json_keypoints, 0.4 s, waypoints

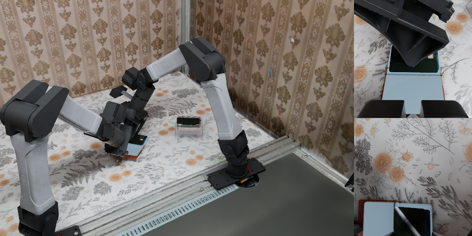R 335 -82 26, 9 51 -86, 69 -65 -31, 56. L 252 -5 14, 51 -46 -73, -67 -74 0, 0. Camera -630 252 762, 74 -39 -55, -47 -88 0
{"right": {"points": [324.5, -142.9, 129.0, 308.8, -57.1, 38.2, 361.5, -106.4, 14.4]}, "left": {"points": [190.1, 50.2, 101.6, 244.8, -12.1, 14.2, 258.2, 2.8, 14.3]}}

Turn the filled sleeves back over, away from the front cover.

{"right": {"points": [318.9, -137.3, 130.5, 302.6, -51.2, 40.3, 355.3, -99.5, 16.2]}, "left": {"points": [189.5, 51.2, 100.1, 242.7, -9.8, 11.0, 256.1, 5.1, 11.1]}}
